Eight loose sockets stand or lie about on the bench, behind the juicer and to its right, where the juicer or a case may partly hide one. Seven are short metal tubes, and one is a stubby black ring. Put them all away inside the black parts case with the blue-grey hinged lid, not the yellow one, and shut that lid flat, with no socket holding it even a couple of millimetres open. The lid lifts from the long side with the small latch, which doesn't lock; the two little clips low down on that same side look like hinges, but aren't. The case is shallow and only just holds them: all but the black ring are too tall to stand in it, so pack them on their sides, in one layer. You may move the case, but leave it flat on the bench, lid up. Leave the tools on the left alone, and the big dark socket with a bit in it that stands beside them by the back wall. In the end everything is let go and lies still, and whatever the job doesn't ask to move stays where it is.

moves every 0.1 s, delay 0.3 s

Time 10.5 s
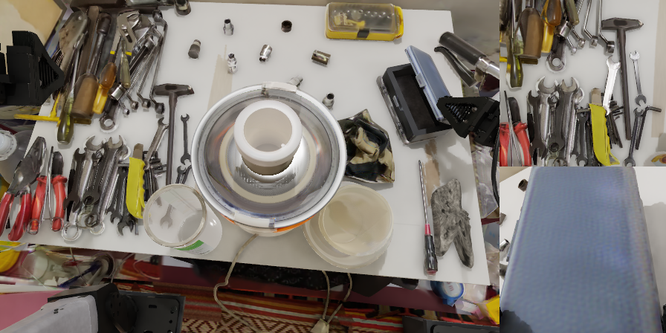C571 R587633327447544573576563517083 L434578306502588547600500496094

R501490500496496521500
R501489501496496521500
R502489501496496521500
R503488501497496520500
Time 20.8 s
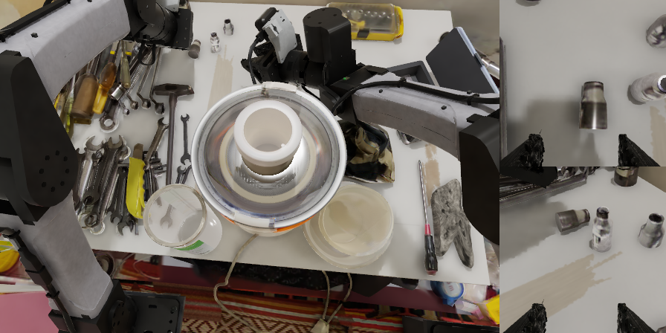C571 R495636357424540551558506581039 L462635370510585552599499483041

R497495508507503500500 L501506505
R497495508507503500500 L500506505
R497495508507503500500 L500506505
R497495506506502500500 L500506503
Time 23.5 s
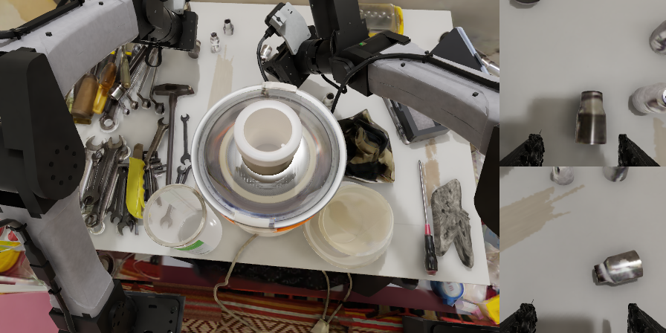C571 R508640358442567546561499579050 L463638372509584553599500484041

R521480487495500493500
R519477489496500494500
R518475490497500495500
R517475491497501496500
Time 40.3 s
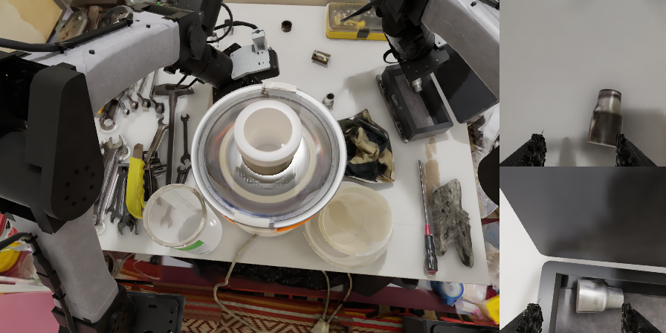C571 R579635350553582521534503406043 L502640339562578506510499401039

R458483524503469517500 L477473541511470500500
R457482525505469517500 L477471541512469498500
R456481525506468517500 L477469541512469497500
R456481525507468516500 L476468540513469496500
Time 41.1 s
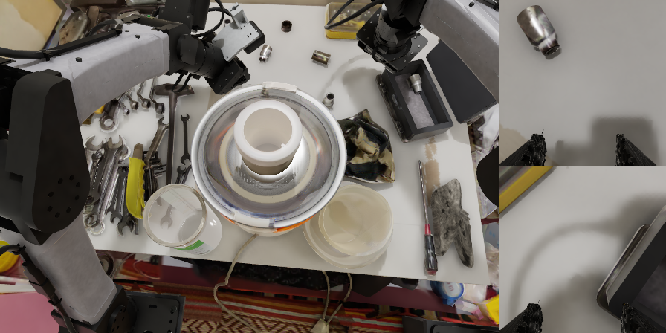C571 R562639358520593532573508432043 L492641353546581537558504419039

R456480522511467513500 L474464537515469492500
R456481521512466512500 L472464535515469491500
R456482520513466512500 L471463535516470490500
R456483520514466511504 L470465534516470490500
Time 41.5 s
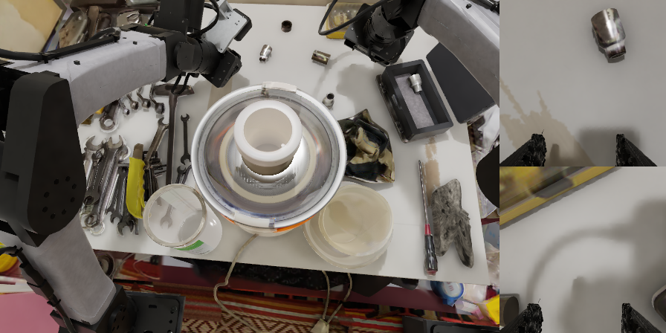C571 R554639362503593538587516454043 L487641359537578550577504437039

R456485518514466511500 L470466533516470490500
R456486517515466510500 L476465528515477492500
R456488516515466510500 L482466523513484495500
R457491515516467509500 L486468518512490497500
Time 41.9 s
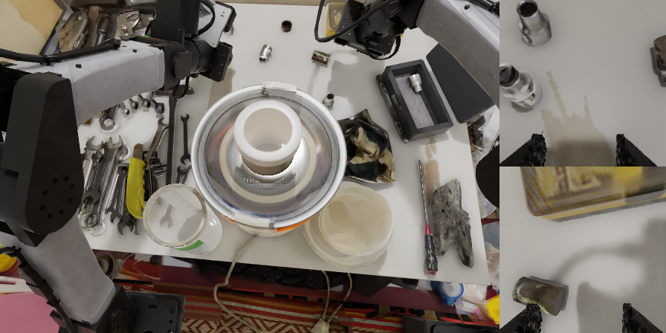C571 R546637366487589543595524479045 L481642364528573562591500458039

R458494514516467509500 L488470515511492498500
R459496512516467508500 L488471514510494499500
R459497511517466508500 L489472513510494500500
R460497509518467508500 L491473511509496500500
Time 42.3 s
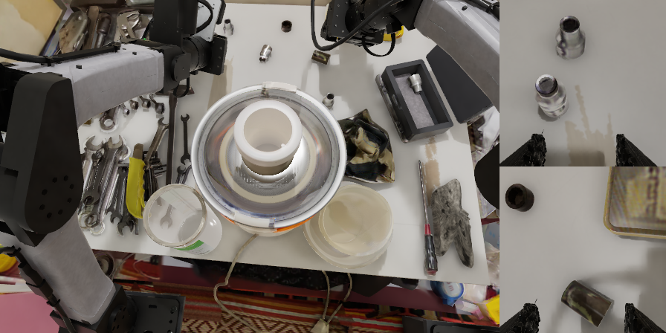C571 R537635369471584546595529507046 L479640367523570568595498470039

R460494509519467508500 L494477509507497500500
R460493507520467509505 L498485505505499500500
R461493507521467509505 L499495502
R462493505522467509500
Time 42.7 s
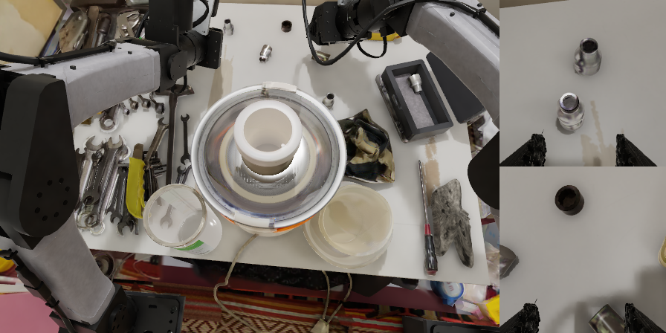C571 R530636371458578546590529533046 L477636369520566573597499474039

R463494503522467509500 L500503499
R464496501522468508500 L500503499
R464497499523468508500 L501503499
R467496498523469509500 L501503499
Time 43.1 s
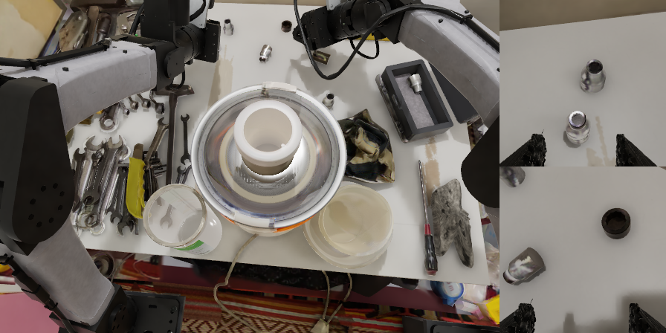C571 R523637372445571544578525558050 L476632371520563575597500475039

R469495497522471509500 L500503499
R473494497519474509500 L500503499
R476495496517477508500 L500503499
R478495496516479508500 L501503499
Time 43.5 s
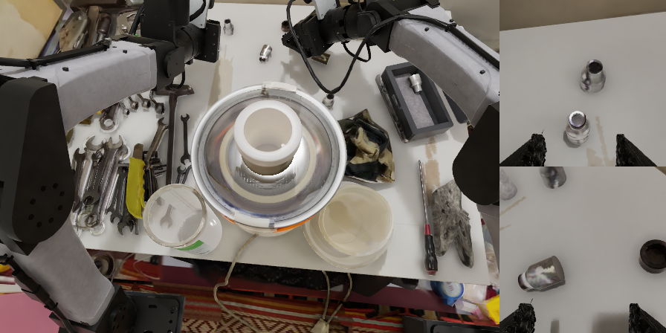C571 R517639372434564540562517577050 L476632371520563575597500475039

R478491497517480509500 L501502499
R478489497517480509500 L501503499
R480489496515483509500 L500503499
R483490496512486508500 L501502499
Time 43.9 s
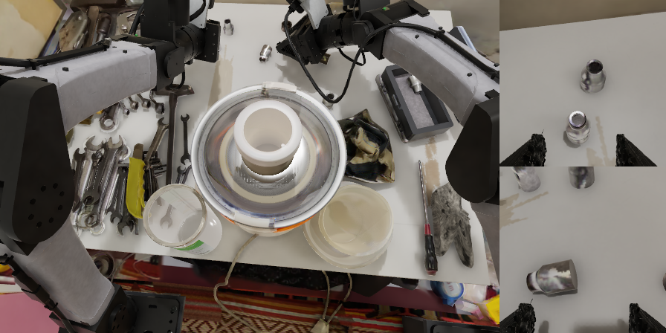C571 R514642371427559535550510586050 L476632371520563575597500475039

R486489497509488508500 L500502499
R488489497508490507500 L500502499
R489490497507491507500 L500502499
R489490498506491507500 L500502499
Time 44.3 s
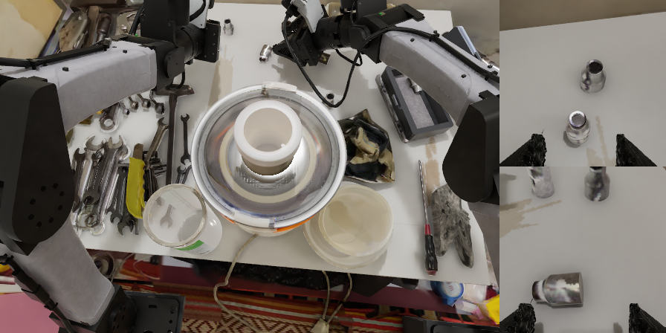C571 R511642371424555533543504590050 L476632371520563575597500475039

R490492497505492506500 L500502499
R493494497503494505500 L500502499
R495493498502496504500 L500502499
R497492499502497502500 L500502499
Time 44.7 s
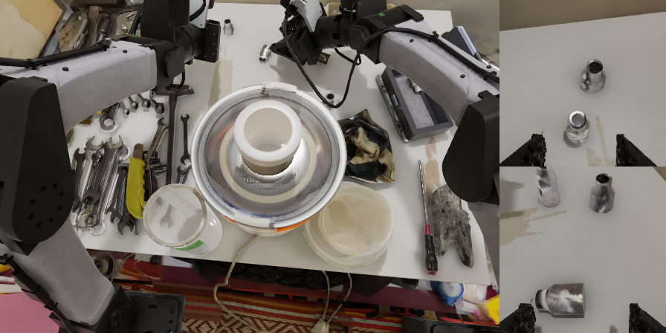C571 R510641371421552532539502592050 L476632371520563575597500475039

R499495500 L500502499
R500497501
R501497501
hold
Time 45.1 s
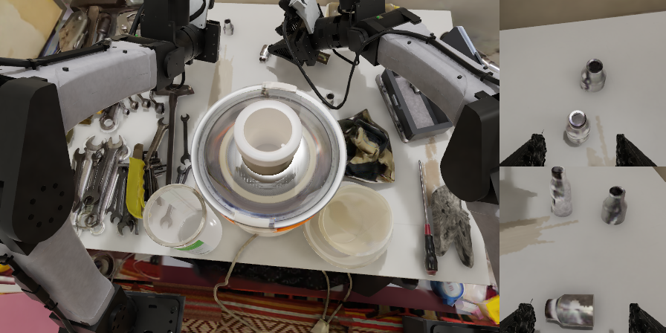C571 R508640370418549530534501594050 L476633371519563575597500475039

hold
hold
R495510497499502500500 L500513506
R490518495499503500500 L500522511
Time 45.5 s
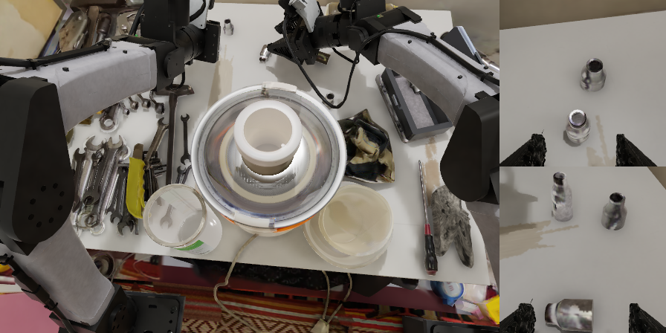C571 R508639370417548530534500594050 L476633371519563575597500475039

R489520495499503500500 L501524512
R489518498499504499500 L502524515
R492513504500506500500 L504514518503500499500
R496515507500507499500 L505507521505500498500
R499517508499507499500 L506503522506500498500
R500518506499506499500 L506500521506500498500
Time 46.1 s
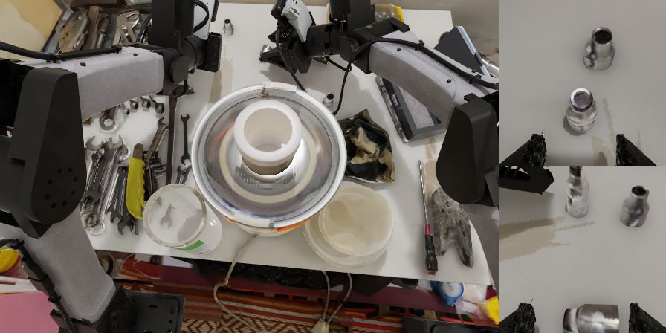C571 R504643368417548528532501595050 L475642370518567572597500475039

R500515506499506499500 L505498520506500498500
R499511506500505499500 L505498519506500498500
R498510505500505499500 L505499518506500498500
R497511505500504499500 L505500518505500498500
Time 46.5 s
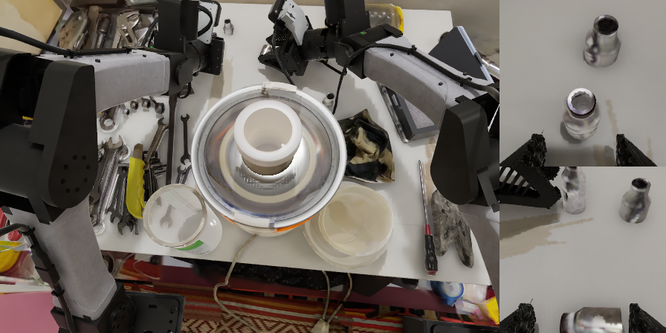C571 R503646368417548530534501594050 L476647373518568572597500475039

R498509506501504499500 L505499517505500498500
R498505506501504499500 L505496516505500498500
R499501507502505499500 L504494515505500498500
R499498508502505500500 L504493514505500498500
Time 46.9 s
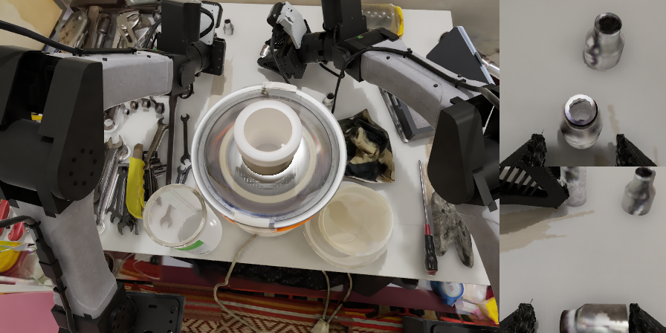C571 R503649368418548529534502594050 L476649374518567572597500475039

R499498507502504500500 L504493514505500498500
R500498507502504500500 L504493513505500498500
R500499506501504500500 L504494513505500498500
R500499504 L503494511504500498500
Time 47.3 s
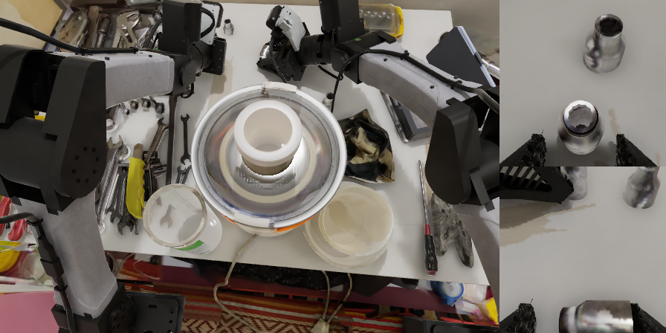C571 R503650368418549530535502594050 L476649375518567572597500475039

R500500502 L502496507
L501497503
hold
R501502499
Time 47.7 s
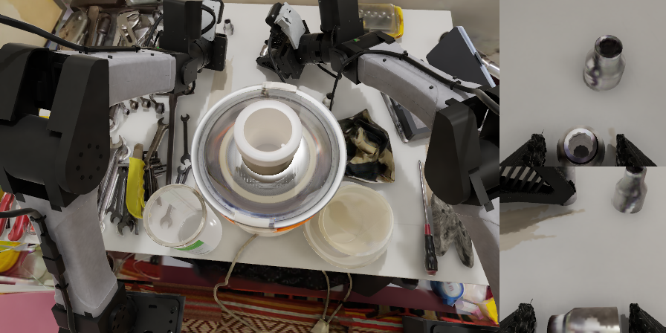C571 R502649370419548533538501592050 L477648377519564574597500475039

R501502499
R501502498
R501502498
R500502498
R501502499
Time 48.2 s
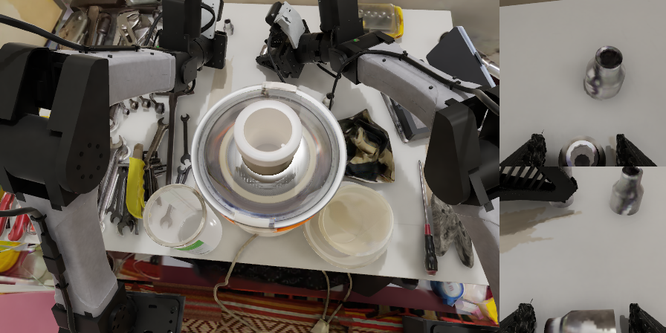C571 R502649370419548534539500592050 L477648378519563575597500475039

R500502499
R500502499
R500502499500499500494 L500501499499499500494
R500501499500499500494 L500501499499499500494
R500502499500499500488 L500501499499499500488
R500501499500499500488 L500501499499499500488
R500501499500499500488 L500501499500499500488
R500501499500499500488 L500501499500500500488
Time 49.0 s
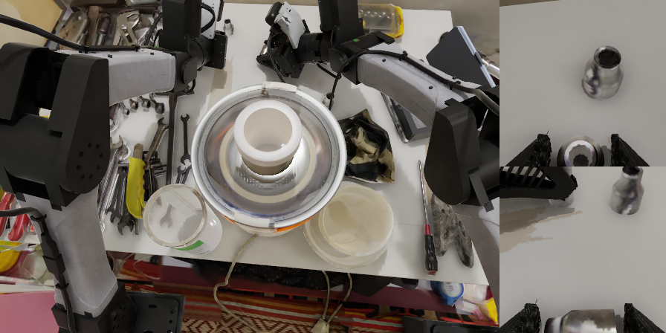C571 R502649370419548534539500592043 L477648378520563575597500475032

R500501499500499500488 L500501499500500501489
R500501499500499500494 L500501499500500501490
R500501499500499500494 L500501499500500501494
R500501499500500500494 L500501499500500501494
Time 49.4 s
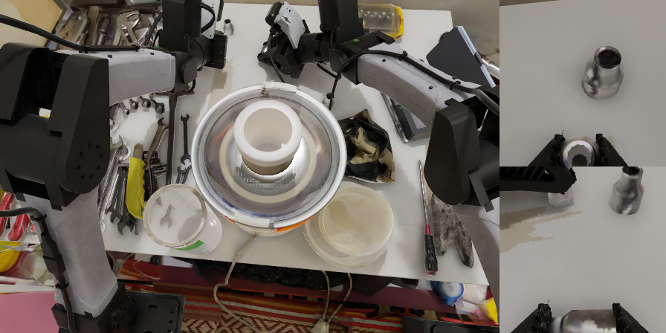C571 R502649370419548534539500592034 L477648378520563575597500475019

R504478500500500498504 L499481493500500500494
R507455501501500496500 L497461487499500500504
R521451502504502490500 L506457481499505501500
R534448504507503485500 L516453477500510500500
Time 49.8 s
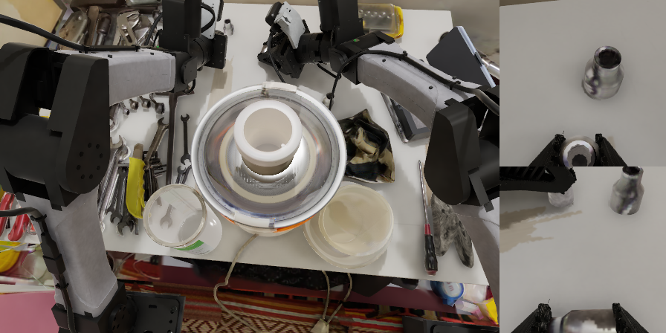C571 R502649370419548534539500592034 L477648378520563575597500475018

R535447506510504485500 L519461480502511500500
R544448508511504483500 L524479479500514501500
R551455506511504480500 L528492478499516501500
R545464503509503482500 L525495480500515501500
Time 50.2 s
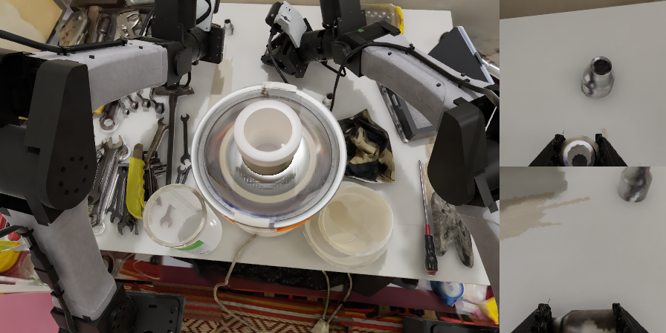C571 R505647368423556531537498593034 L477639375520564574597499474018

R547469498507502480500 L525493481501516501500
R548470494507501478500 L526491482502516500500
R544469493506500480500 L525489484503515500500
R547466491506500479500 L527490483503516500500
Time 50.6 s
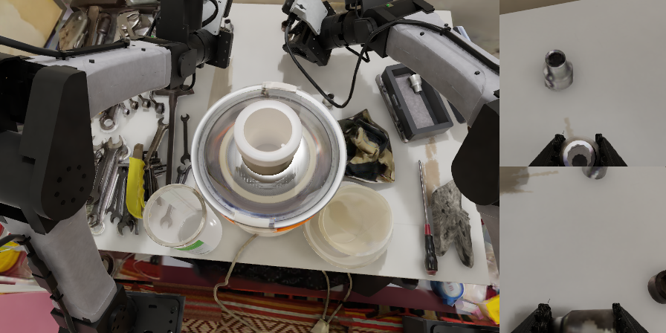C571 R517642370433565537537486592034 L483640371528566570593499464018

R550464490506499479500 L528490483503517500500
R547466489505499480500 L526489485504516499500
R549466486504498480500 L526490483503516499500
R550468482503497478500 L526492481503516499500
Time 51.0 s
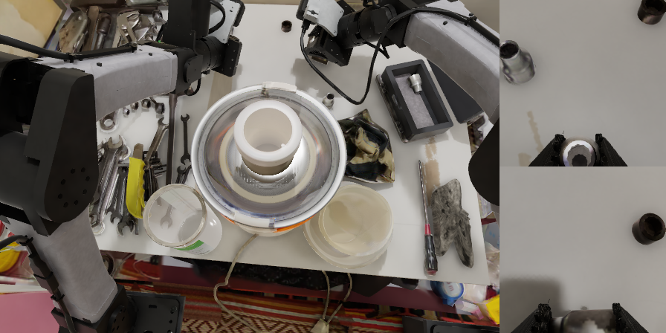C571 R529642368446576537531477592034 L489641368535567566589498454018

R546470481502496480500 L525491483504516499500
R548470478501495479500 L526492481504516499500
R549471476500495479500 L527491481504517498500
R546473476499495480500 L525491483504516498500
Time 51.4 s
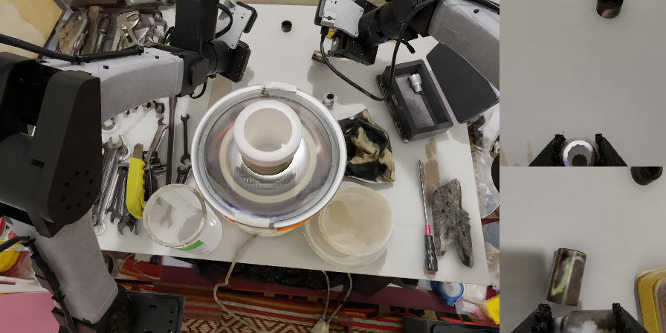C571 R541640364458584536522472593034 L495642364542567561583498445018

R547473473497494480500 L526491482505517498500
R549475471496493479500 L527492481505517498500
R545476471496494481500 L525493481505516498500
R546476467494493481500 L520491486505513498500
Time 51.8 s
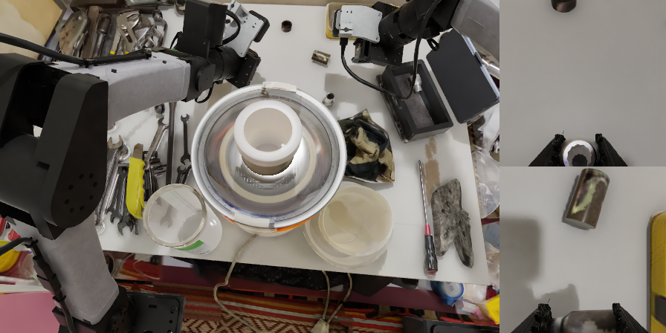C571 R552639360471590531511471595034 L500643360549567556577497436018

R547477465493492480500 L514490491505509497500
R541477468493493482500 L510489495505507498500
R542478465492492483500 L508490496504506498500
R540479465491492483500 L508490496504506498500
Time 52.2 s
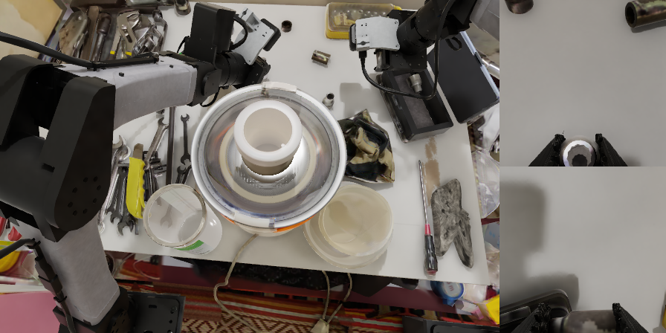C571 R562639354483595524499475597034 L505644357554567551570497429018

R539478465491493484500 L508490496504506498500
R532477471493495487500 L507490497504505498500
R528477473493495489500 L505491497503503498500
R526476474494496490500 L504491499502502499500
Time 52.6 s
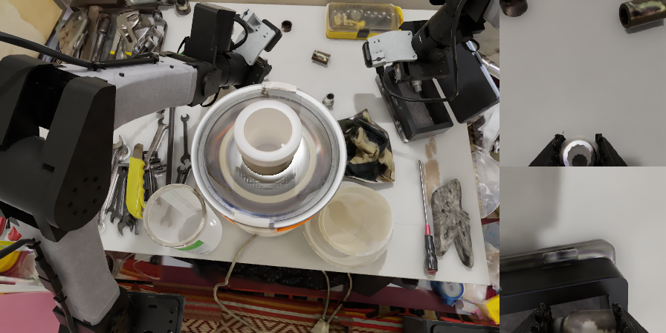C571 R571640347494599516488484598034 L506644356556566550569498427018

R525476474494496490500 L502491500
R524477475494497491500 L501491501
R522476476495497491500 L500491502
R521476477495498492500 L500492502
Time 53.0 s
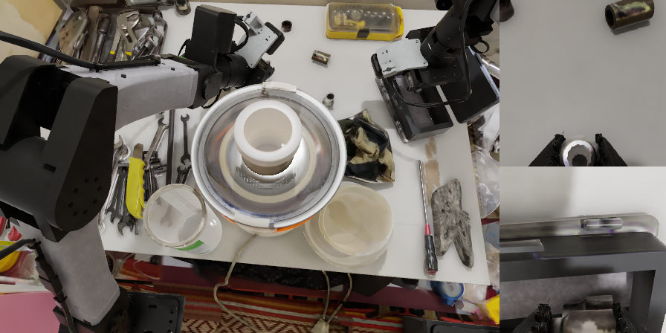C571 R576641343500600509481491598034 L507644355558565549566498425018

R521476477495498492500 L500496501
R521475478495498492500
R520475479496499492500
R517475480496500493500
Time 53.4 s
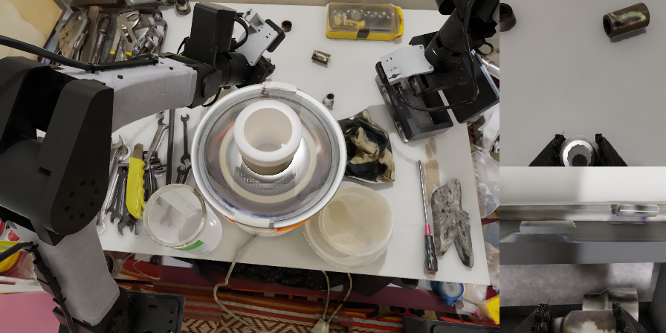C571 R579642341503600506477495597034 L507642355559564550566499425018

R515475482497500494500
R514475483498500495500
R514475484498501495500
R513475484498501495500
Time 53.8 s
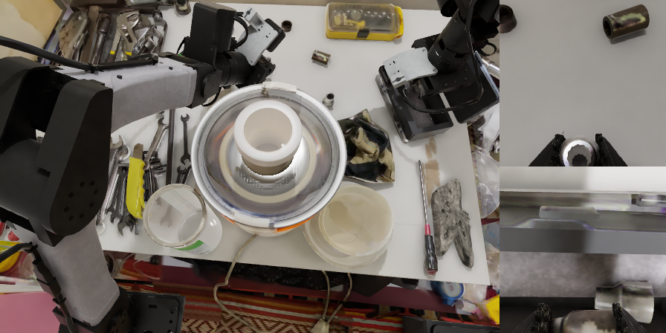C571 R581642339506600503475498597034 L507642355559564550566499425018

R512476487499501495500
R508483489499501497500
R504493492
R502501494
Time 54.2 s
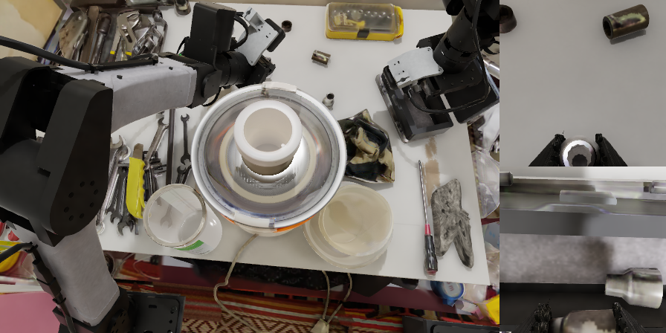C571 R582638338508600503475499597034 L507642355559564550566499424018

R500505497
R500504499
R499504500
R499503501
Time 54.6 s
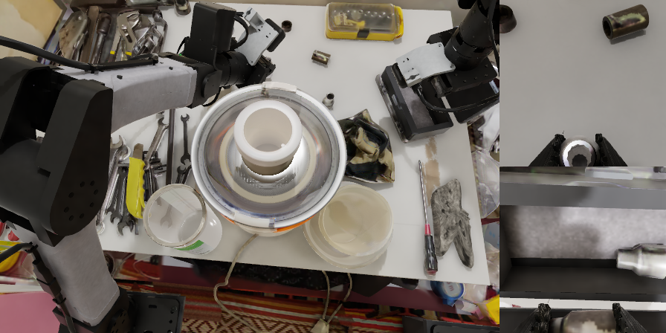C571 R584634335510599503475500597034 L507642355559564550566499424018

R499503501
R499503502
R499503502
R499503502
R499502502
R499502502
R499502502
R499502502
R499502502
R499502502
R499502502
R499515502500500498500 L499507501
R498527503501501496500 L499512501
R499528503501501496500 L499512501
R501530503501501495500 L499516501
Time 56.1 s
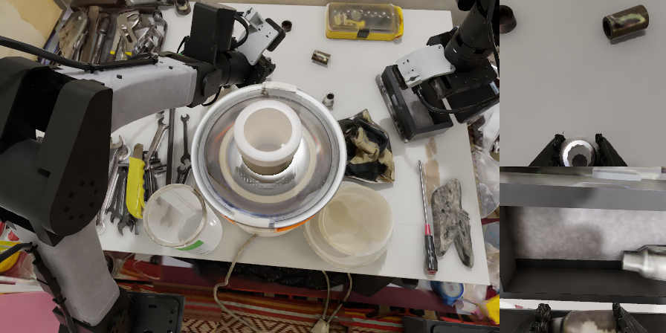C571 R584635335510599502475501597034 L507641355559564550566499424018

R499526506503501494500 L499519501
R498522505503501495500 L499520501
R498521505503500496500 L499523500
R499520504502500497500 L499525499
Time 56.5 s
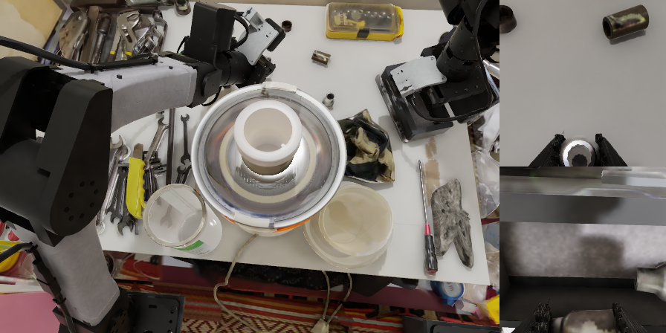C571 R585642334513599501477502597034 L507641356559564550566499424018

R500515504502500497500 L498524499
R498511507 L498522498
R497507509 L498521497
R497505508 L498520497
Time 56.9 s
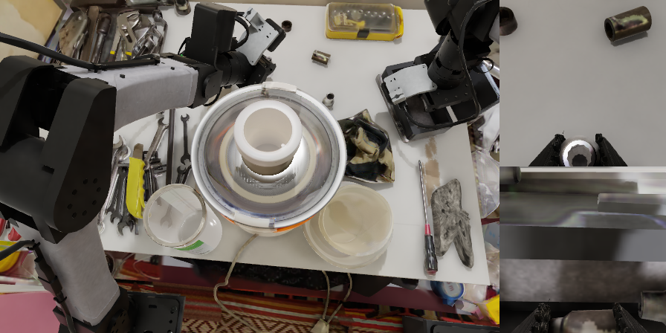C571 R585647335515599502477501597034 L508642356559563551566499424018

R496501511 L498521497
R496498512 L498521497
R496498512 L497520496
R496499509 L497514497
